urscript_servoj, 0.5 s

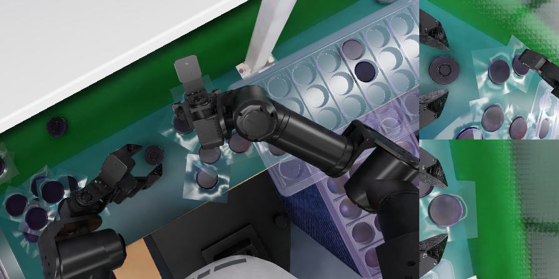R joints -11 -28 30 -110 -91 44 -77, 413 -153 43, 42 -8 -91, -17 -99 0, 73. L joints 3 21 -31 -123 -35 56 -62, 331 33 44, 20 -54 -82, -94 -33 0, 63. Camera 247 -111 794, 6 -3 -100, -48 -88 -1
servoj([-0.1977, -0.4875, 0.5277, -1.9156, -1.5851, 0.7627, -1.3385]) # right
rq_move(53) # right
servoj([0.0592, 0.3721, -0.5406, -2.1461, -0.6037, 0.9735, -1.0788]) # left
rq_move(80) # left

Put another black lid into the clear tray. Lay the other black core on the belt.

servoj([-0.1891, -0.4768, 0.5580, -1.8450, -1.5010, 0.7301, -1.2424]) # right
rq_move(113) # right
servoj([0.0732, 0.3449, -0.5306, -2.0428, -0.5770, 0.8878, -1.0138]) # left
rq_move(139) # left
